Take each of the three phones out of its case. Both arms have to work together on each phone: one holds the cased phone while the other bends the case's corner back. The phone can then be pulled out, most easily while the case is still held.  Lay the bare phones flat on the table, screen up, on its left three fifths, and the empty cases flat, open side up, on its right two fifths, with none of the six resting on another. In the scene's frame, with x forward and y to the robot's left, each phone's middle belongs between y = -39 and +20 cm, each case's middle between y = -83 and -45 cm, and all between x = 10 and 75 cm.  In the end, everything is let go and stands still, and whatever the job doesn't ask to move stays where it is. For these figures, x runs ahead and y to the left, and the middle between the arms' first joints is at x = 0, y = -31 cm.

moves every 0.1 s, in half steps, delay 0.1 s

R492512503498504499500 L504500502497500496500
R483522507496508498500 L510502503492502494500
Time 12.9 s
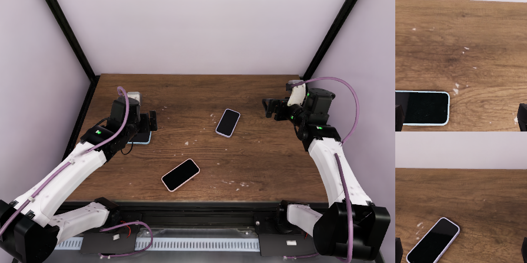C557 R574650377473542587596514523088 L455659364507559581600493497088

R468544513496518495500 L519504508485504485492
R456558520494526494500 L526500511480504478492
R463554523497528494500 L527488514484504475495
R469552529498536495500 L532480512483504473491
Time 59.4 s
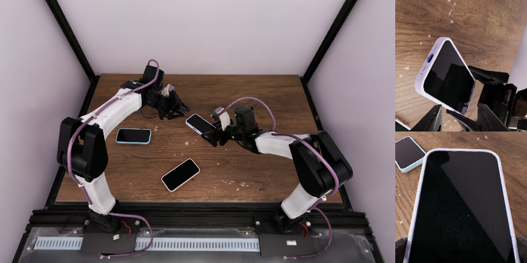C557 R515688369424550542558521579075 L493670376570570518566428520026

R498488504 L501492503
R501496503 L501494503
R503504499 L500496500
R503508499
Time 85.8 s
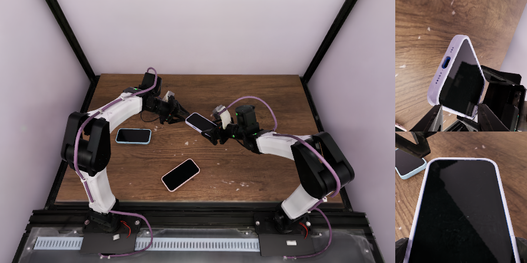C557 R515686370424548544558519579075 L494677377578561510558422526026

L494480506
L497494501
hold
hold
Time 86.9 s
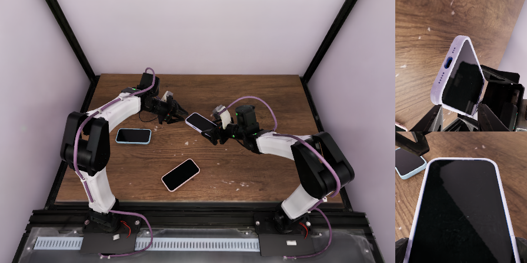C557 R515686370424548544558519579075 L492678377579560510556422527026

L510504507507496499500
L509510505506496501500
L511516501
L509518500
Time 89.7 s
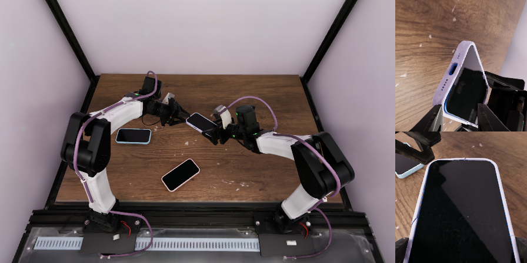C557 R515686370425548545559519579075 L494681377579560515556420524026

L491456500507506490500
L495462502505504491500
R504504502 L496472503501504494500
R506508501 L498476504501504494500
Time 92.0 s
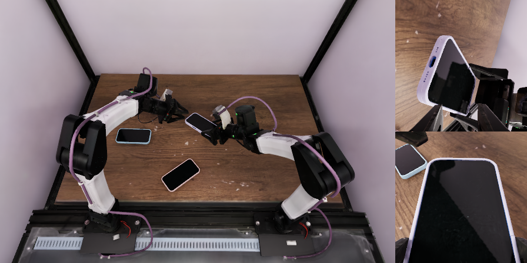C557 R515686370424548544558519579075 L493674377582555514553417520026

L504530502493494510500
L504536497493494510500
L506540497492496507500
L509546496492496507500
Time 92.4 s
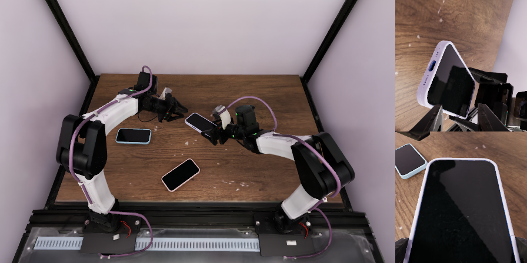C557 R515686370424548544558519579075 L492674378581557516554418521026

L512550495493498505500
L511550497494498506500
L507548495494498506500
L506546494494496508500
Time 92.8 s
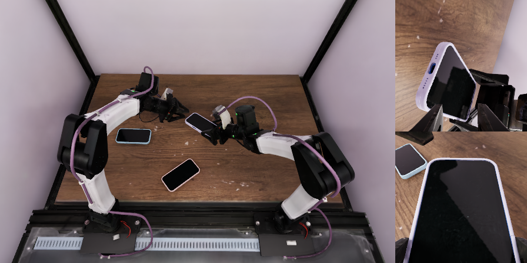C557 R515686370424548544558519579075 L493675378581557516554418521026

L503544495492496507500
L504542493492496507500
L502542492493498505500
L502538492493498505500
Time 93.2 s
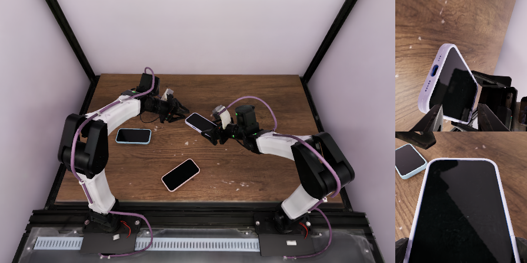C557 R515686370424548544558519579075 L494677378580558515555419522026

L501524498
L501506503
hold
R497496501
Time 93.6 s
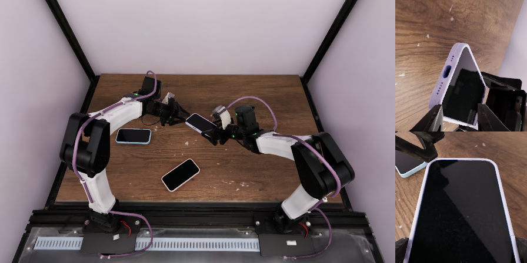C557 R515686370424548544558519579075 L494680377579559515555420524026

R497496501
R497496501
R497496501
R499496502
R499496502
R499496502
R497496501
R497496501 L498504499
R497496501 L499508497
R499496502 L499508497
L499508497
L497508496
L498510495
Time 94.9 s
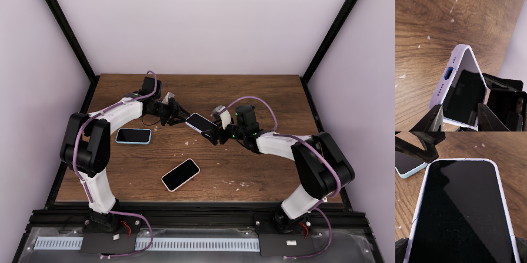C557 R515686370424548544559519579075 L494680378579559515555420524026

L498508495
L498508495
L498506495
L498506495
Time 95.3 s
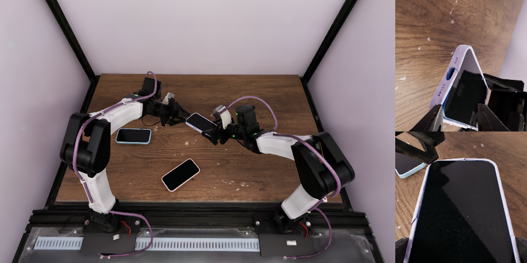C557 R515686370425548545559519579075 L494681378579559516555420523026

L498504495
L498504495
L498504495
L498504495
L498502495
L498502495
L500498496
L504494497
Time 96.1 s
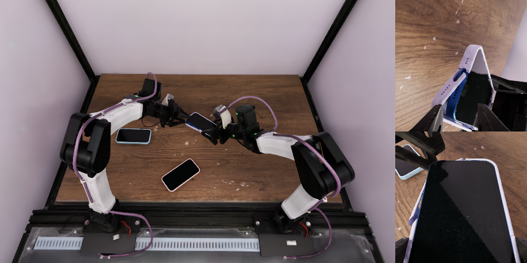C557 R515685371424547545558519579075 L493682377578561516556421525026

R501506498 L504492500
R501506498 L504490500
R501506498 L504490500
R501506498 L495494497501504494500
R501506498 L487498495502508492500
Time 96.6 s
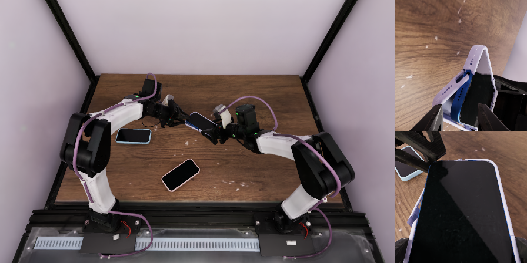C557 R515685371424547545558519579075 L493683377578561515557421525026

R501506498 L488462498502508492500
R501506498 L490424502501506494500
R503506499 L494428506
R503506499 L501432512506502497500
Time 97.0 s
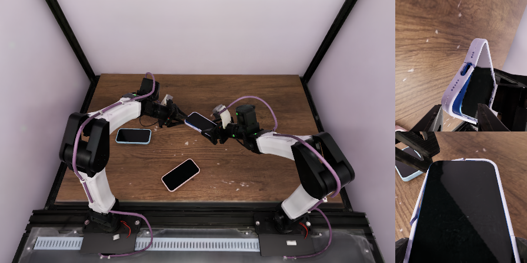C557 R514685371423546545558518580075 L492680376579560512556421525026

R504510497 L499456506506500497500
R504510497 L497466505506500497500
R504510497 L500464509509500496500
R504510497 L499462511510500494500
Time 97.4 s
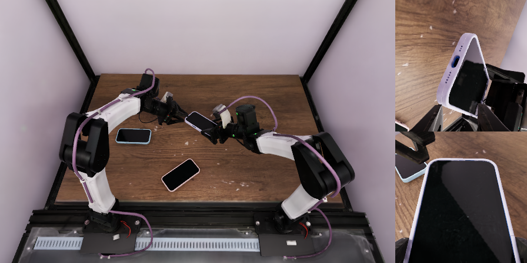C557 R514684371423546545557518580075 L492678376579561510557422526026

R504510497 L500462513512500495500
R504510497 L501464512512500495500
R504508497 L500472509509500496500
R503508499 L501482503506500497500
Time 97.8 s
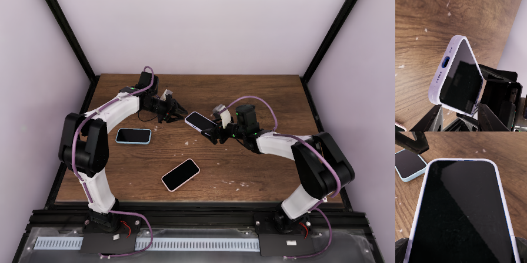C557 R515685370424547545558519579075 L492674377580559512556420523026

R503506499 L501492503
hold
L501504503
L501504503
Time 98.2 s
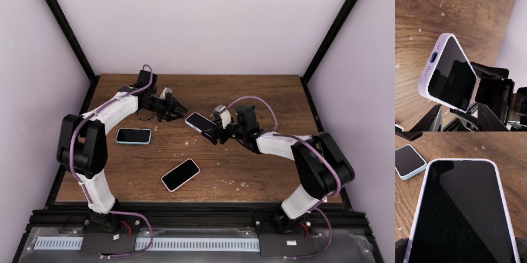C557 R515685370424547545558519579075 L492673377580558513555419522026

L501504503
L500506500
L498506499
L498506499
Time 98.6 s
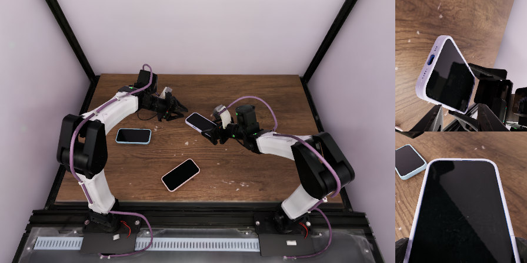C557 R515685370424547545558519579075 L492672378581558513555419521026

L499508497
L499506497
L501518498495498502500
L504528500492496503500
L504530500492496503500
L505536498492496503500
L508540497494496503500
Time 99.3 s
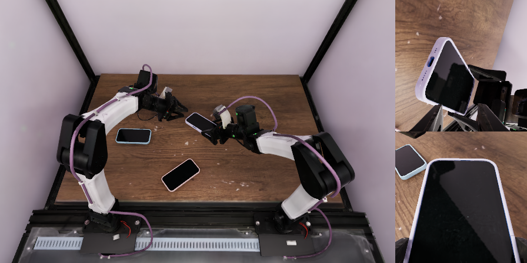C557 R515685370424547545558519579075 L492673378581557514554419522026

L508542497493498505500
L509542500493498505500
L511540501495498504500
L513546500494498506500
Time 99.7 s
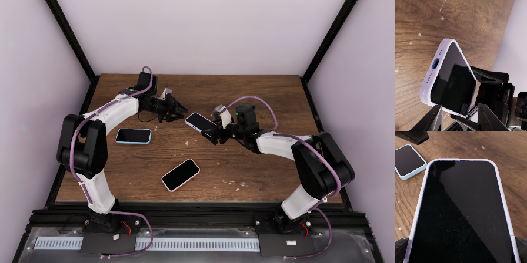C557 R515685370424547545558519579075 L493674378581557515553418522026

L513550498493498505500
L510546498492498507500
L505542498492498507500
L504538500492498507500
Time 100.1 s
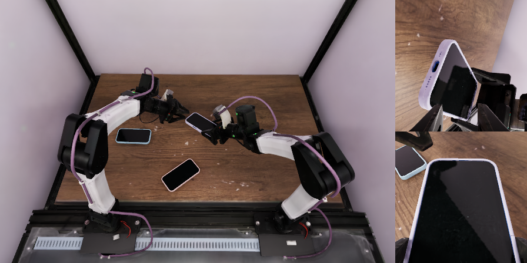C557 R515685370424547545558519579075 L494676378581556515553418522026

L503538499492498507500
L503538499494498508500
L503538499494498508500
L503534499494498506500
L501524498495498504500
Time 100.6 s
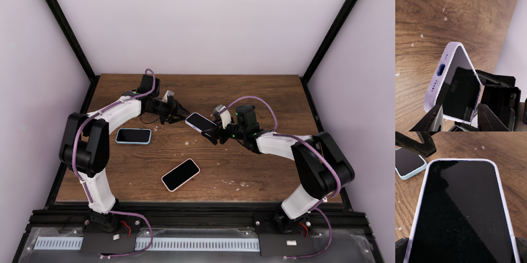C557 R515685370424547545558519579075 L494678378581558514554419524026

L500510500
L498506499
L498506499
L498506499
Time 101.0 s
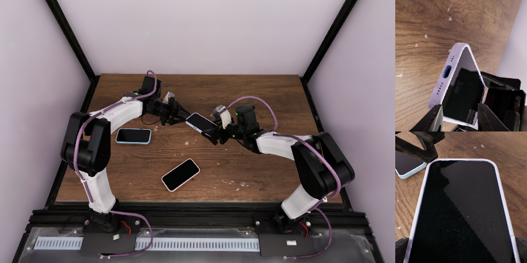C557 R515686370425548545559519579075 L494680378580558514554420524026

L498504499
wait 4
L501508498498502499500
L502514496
L504518497497506496500
R498496499 L505520496499506497500
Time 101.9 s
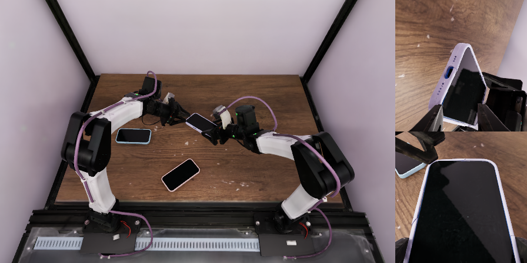C557 R515686370425549544559519579075 L494681378580559514555420525026

R497492501 L506522497
R497488501 L505518496
R495486502505498503490 L503514495
R495486502504496505490 L503512495
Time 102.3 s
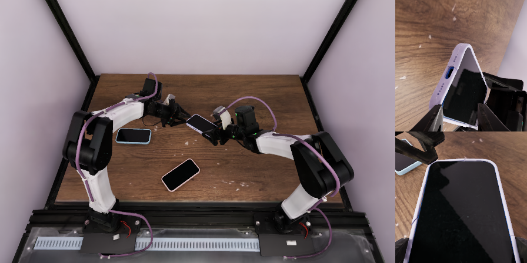C557 R516687370426550544560520578075 L495683378581558513554419525026

R495484502504496505490 L503512495
R495484502504496505490 L503512495
R495486502504496505490 L503512495
R493486501504496505490 L501512494
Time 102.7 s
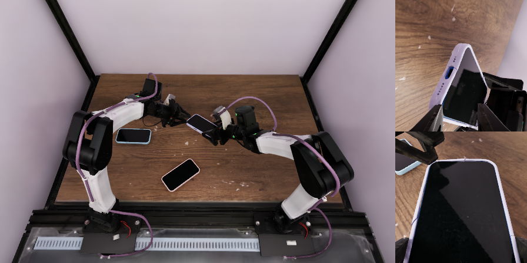C557 R516687370426550545560520578075 L495683378581557513554419524026

R493486501504496505490 L501512494
R492486498504496505490 L501510494
R491486500504496505490 L501506494
R491486500504496505490 L501504494
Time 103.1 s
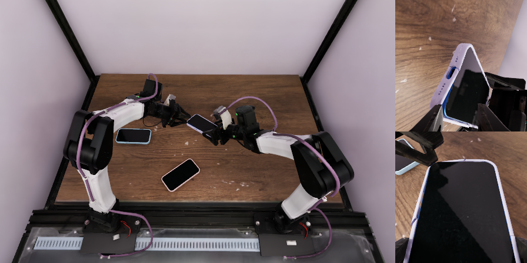C557 R516688370426550545560520577075 L495684378581557513554419523026

R491486500504496505490 L501504494
R491486500504496505490 L501504494
R491486500504496505490 L501504494
R491486500504496505490 L501504494
R491486500504496505490 L501504494
R491486500504496505490 L501504494
R493486501505496503490 L500502496
R493488501505498503490 L502500496
R493488501505498503490 L502498496
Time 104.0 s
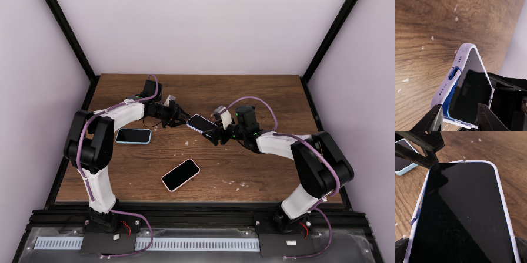C557 R516687370426550544560520578075 L495684378581558512554419523026

R495488502505498503490 L502498496
R493488501505498503490 L502498496
R495488502505498503490 L502498496
R495488502505498503490 L502498496
R495488502505498503490 L504498497
R495488502505498503490 L504498497
R495488502505498503490 L504496497
R495488502 L504496497
R495488502 L504502497
R496488503 L502508496
R496488503 L504512497
R496490503 L505512498
R498492504 L510504503
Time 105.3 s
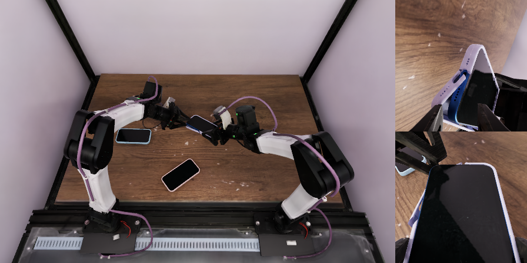C557 R515686370423547543557520580075 L494688376580559510555421527026

R504504505 L513490509508500497500
R504504505 L516484513509500496500
R506504506 L519480515509500496500
R504504505 L523478517514498482500
R504504505 L526474518516496470500
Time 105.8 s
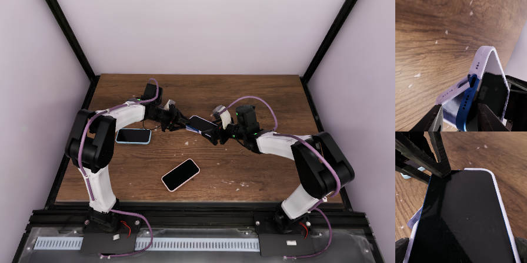C557 R515686370424547544557519580075 L494689376580559510555421528026

R504504505 L529472518519494456495
L529462518522494446495
R498496504 L525450520525494441493
R498496504 L521442520528496438495
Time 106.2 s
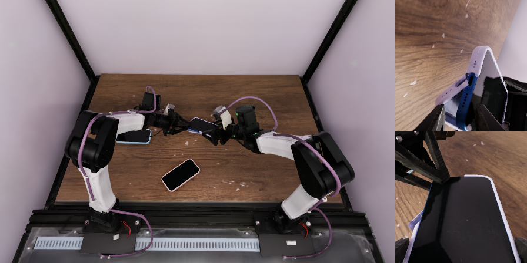C557 R515686370425549544559519579075 L495692375588544516539412528021

R499496502 L517440520526498446495
R499496502 L509442518523498451500
L504440518520498466483
L502442517518498478484
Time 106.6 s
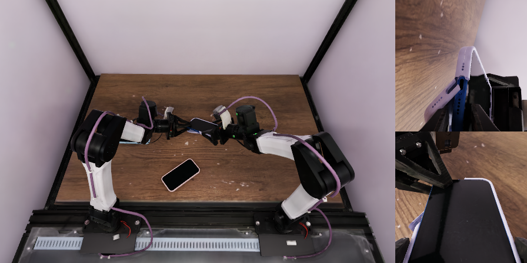C557 R515686370424548544558518579075 L497692376595526520521405524015

L501450514514500487488
R503508499 L503458511514500491489
R504512497495500497490 L505464507513502493490
R505514496495500497490 L505466507512502495490
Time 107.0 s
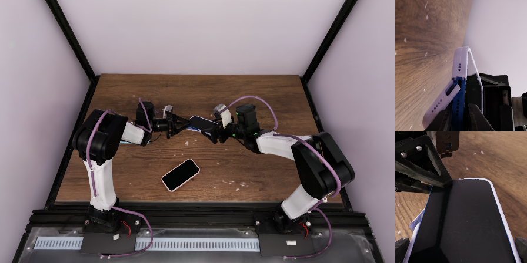C557 R515684371424545546558518579075 L496689377596520522515404522012

R505516496493500496490 L506470506512502495490
R503516495493500496490 L506472506511502497490
R503516495493500496490 L506474506511502497490
R503518495493500496490 L504474505511502497490
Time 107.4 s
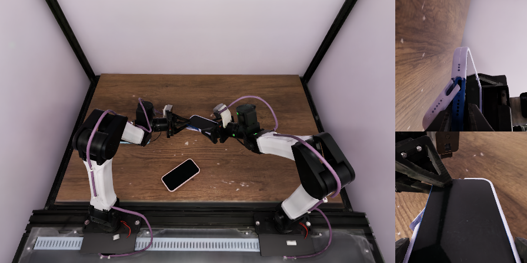C557 R515684371423545546558517579075 L496688377596519522514404522011

R503516495493500496490 L504476505511502497490
R503516495493500496490 L504476505511502497490
R503516495493500496490 L504476505511502497490
R503516495493500496490 L504478505510502498490
R503516495493500496490 L505478503510502498490
